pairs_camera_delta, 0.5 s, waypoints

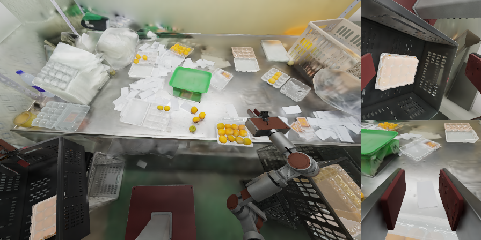R 391 -45 634, -8 -64 76, 100 -5 6, 30. L -765 232 555, 51 77 39, 49 12 -87, 84. Camera 764, 0 -46 -89

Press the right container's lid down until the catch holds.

R: position x=-20 y=+90 z=+44 rotation rx=-0.3 ry=-0.1 rz=-0.2 grip=+1 | L: position x=+0 y=+0 z=+0 grip=-1
